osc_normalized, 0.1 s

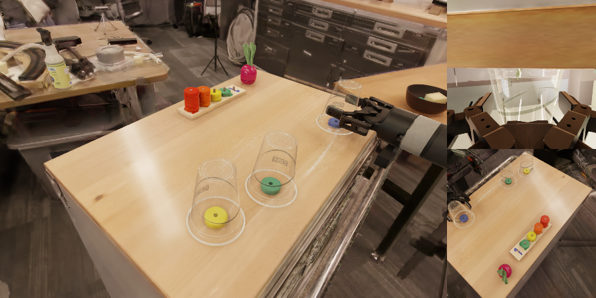R 492 -177 57, 99 -10 0, 10 99 -1, 85. Camera 332 437 349, 51 -60 -61, -75 -66 4

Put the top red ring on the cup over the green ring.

[-0.019, 0.014, 0.127, 0.000, 0.000, 0.000, -1.00]
